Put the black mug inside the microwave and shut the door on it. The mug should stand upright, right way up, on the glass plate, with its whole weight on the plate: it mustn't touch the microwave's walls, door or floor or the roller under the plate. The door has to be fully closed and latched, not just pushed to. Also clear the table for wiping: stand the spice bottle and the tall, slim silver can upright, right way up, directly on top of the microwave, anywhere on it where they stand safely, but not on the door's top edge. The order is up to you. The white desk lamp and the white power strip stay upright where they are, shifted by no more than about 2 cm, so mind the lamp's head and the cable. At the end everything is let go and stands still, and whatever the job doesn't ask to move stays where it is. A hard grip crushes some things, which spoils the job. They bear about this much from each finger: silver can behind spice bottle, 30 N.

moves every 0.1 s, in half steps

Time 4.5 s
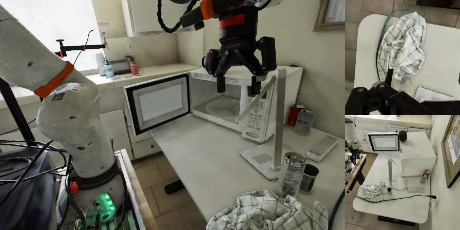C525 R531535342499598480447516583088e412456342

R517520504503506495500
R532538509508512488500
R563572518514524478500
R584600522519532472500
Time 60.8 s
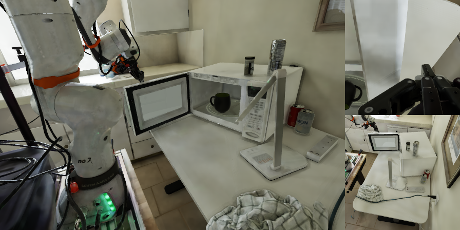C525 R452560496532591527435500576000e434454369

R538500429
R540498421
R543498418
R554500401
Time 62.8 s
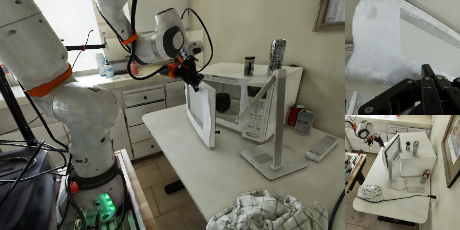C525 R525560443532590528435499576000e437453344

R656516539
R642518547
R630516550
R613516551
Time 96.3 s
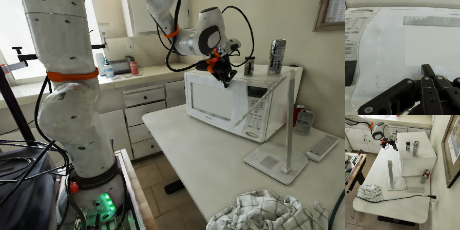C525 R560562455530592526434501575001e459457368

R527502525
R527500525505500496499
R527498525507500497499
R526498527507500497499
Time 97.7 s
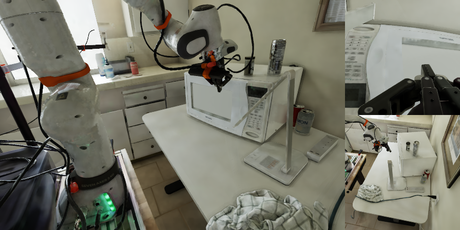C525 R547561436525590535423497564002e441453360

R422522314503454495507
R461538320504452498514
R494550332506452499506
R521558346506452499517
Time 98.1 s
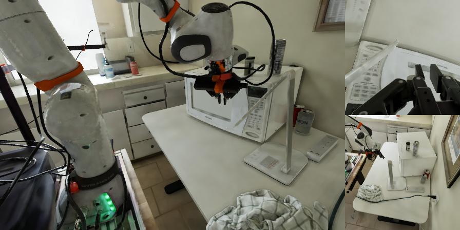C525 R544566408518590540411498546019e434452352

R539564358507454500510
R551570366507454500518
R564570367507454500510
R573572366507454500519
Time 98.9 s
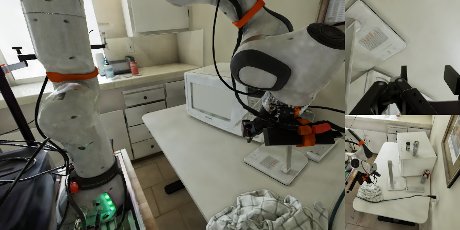C525 R562584366498588547400497502056e465459353

R625588439512444501506
R634590476513444499507
R639590501514444500500
R636584523514446500500
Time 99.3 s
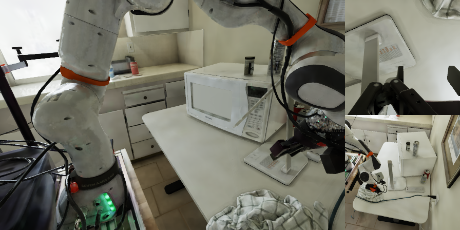C525 R579595360486587546403497476063e489474355

R632576533514448500500
R619566531514450500500
R606556525513454502500
R582546518512460501500
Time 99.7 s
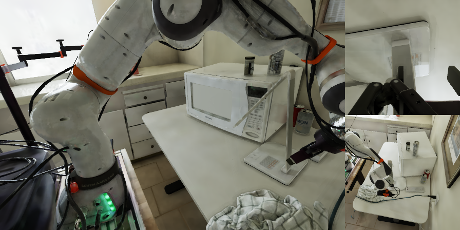C525 R594605366474586544411496454063e505494356

R559538516512468501500
R534534521511476498500
R517530528511484498500
R499526533511488498500
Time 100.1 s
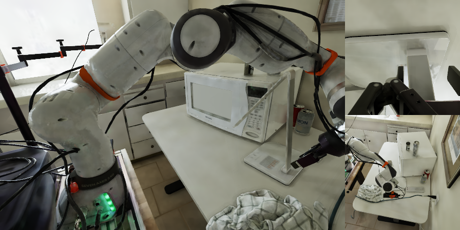C525 R599611370469585542416497445063e511506356

R486520536510490499500
R478518536510490499500
R474518536508492498500
R478512526508494498500
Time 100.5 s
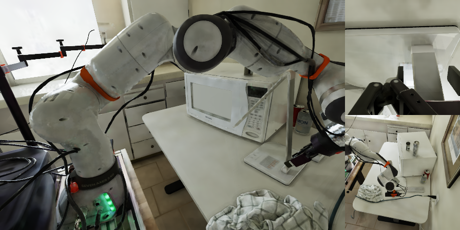C525 R597614375467585542419497442063e511508357

R484508513507496497500
R491500503508498496500
R496496499508500496500
R495496497508500496500
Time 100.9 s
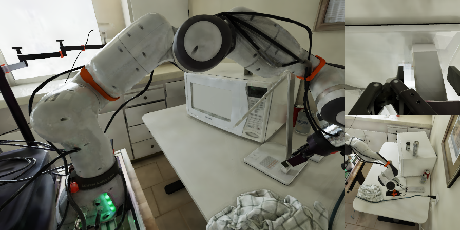C525 R596616377466584541419496441063e511508359

R494494498508500496500
R496494499508500496500
R496490502507502497500
R497488505506502499500
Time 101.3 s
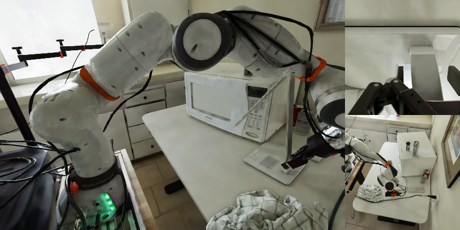C525 R595616376467584542420498440063e511507358

R498490506
R499494504
R501498506
R501502503
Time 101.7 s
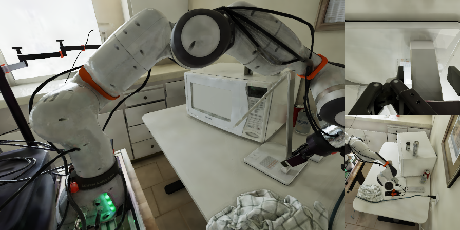C525 R595615376467584544419500441063e510505357

R502504501
R503504499
R503504499
R503502499
R503502499
R503504499
R503504499
R503504499
R503502499
R503502499
R503502499
R503502499
R504502501500500500489
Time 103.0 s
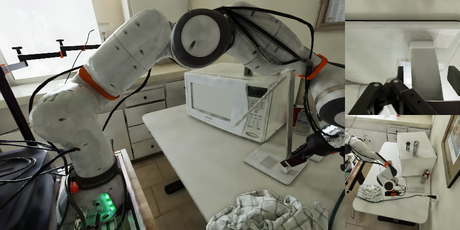C525 R595615377467584544419500441063e510505357

R508502503500500500489
R508502503500500500460
R506502502500500500460
R504502501500500500460
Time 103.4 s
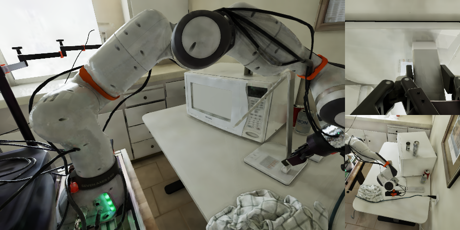C525 R596615377468584544419500441039e510506358

R503502499500500500460
R502500501500500500464
R502500501500500500464
R502500501500500500464
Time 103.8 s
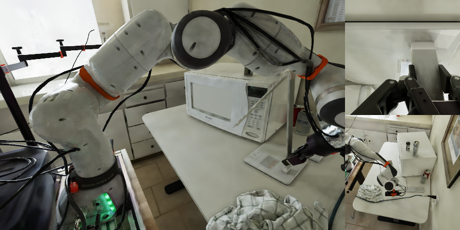C525 R596615377468584544419500441035e510506358

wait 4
R499500502500504500490
R495500504499508502490
R489500505499512502490
R487500506499516502490
R481500507497520501490
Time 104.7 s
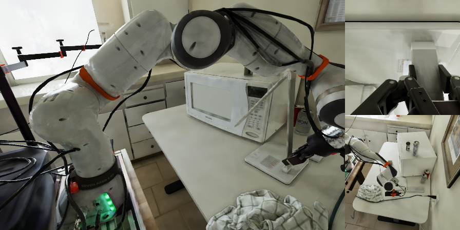C525 R596615377469583546418501443035e510506358

R476500508497522501490
R471500507497522501490
R467500507496522502490
R464500507496522502490
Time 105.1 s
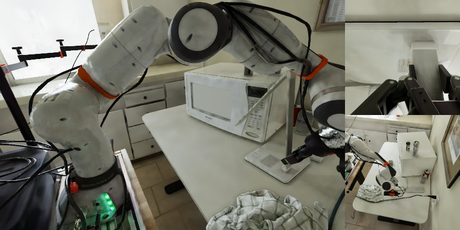C525 R596615378473583548414502449035e509503358

R461500508496522502490
R460500507495522504490
R458500506497522505490
R457500507497520505490
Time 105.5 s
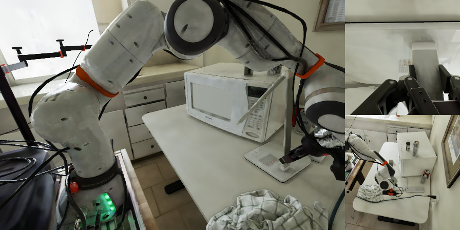C525 R595615379478583551410502457035e507499359

R455500506497520505490
R454500508497520505490
R452500507497520505490
R455500506497516505490
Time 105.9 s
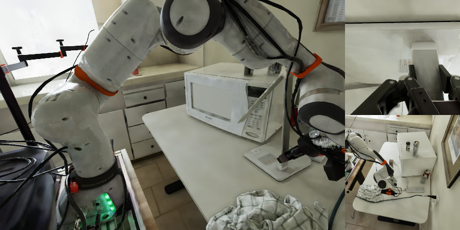C525 R594615380482583553407503464035e506496360

R457500503496512507490
R460500502496508507490
R463500502496506507490
R464500500497506505490
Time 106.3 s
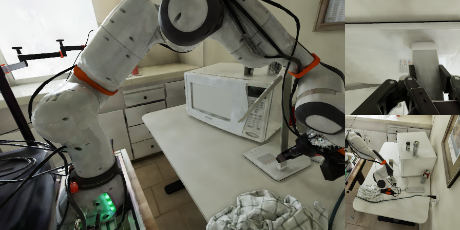C525 R593615380483583553406502466035e505495360

R464500500497504505490
R467500499497504505490
R469500499497502505490
R475500498
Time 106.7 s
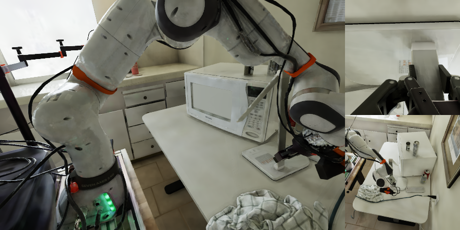C525 R591615381484584552405501469035e504492361

R481500497
R488500497
R495500497
hold
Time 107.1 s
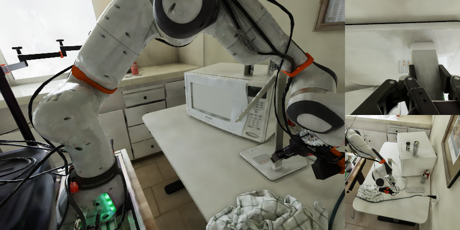C525 R589615381483584552405500469035e503491361

hold
hold
hold
hold
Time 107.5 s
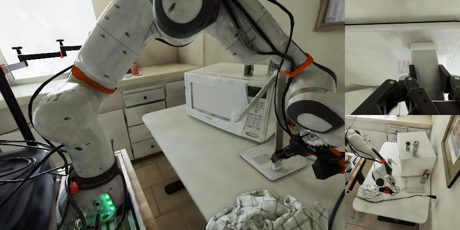C525 R588615380483584551405500468035e503491361

hold
hold
R503500499502500501540
R504500501502500501540
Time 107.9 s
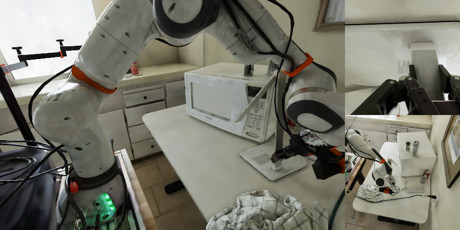C525 R588615380482584551405499468039e503491361

R504500501502500501540
R506500502502500501532
R506502499500502500523
R506504499500502500515
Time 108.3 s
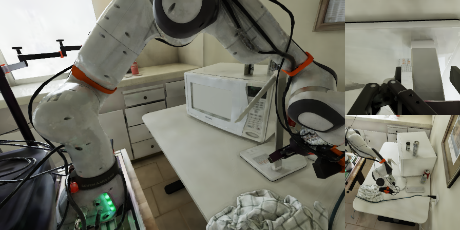C525 R588614381482584551405499468072e503491361

R504504498500502500506
R503504499
R504504501
R504504501
R504504501
R502504501
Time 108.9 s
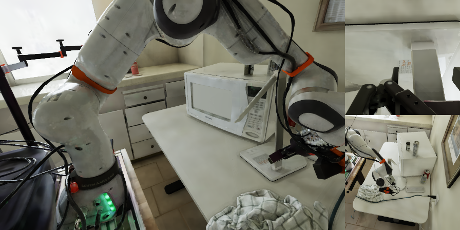C525 R589615380482584551405499468075e503491361

R502502501
hold
R503498502
R502496501
R509488482
R514478464
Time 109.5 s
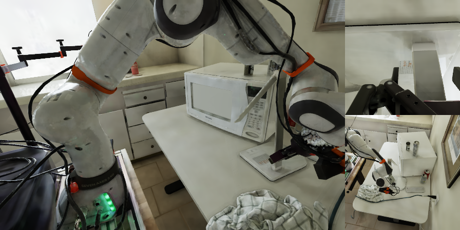C525 R589615379482584551405499468075e503491360

R519466443
R518458430
R504446428500504500500
R492438432500510500500
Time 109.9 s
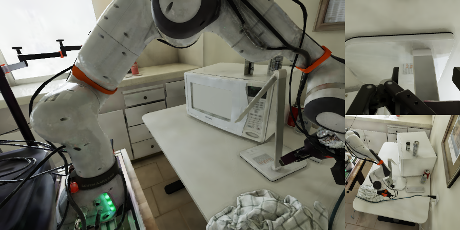C525 R593609370485584552404500472075e503490357

R471414440499518502507
R450392445501528503507
R432374450501534503509
R422368455503536502500
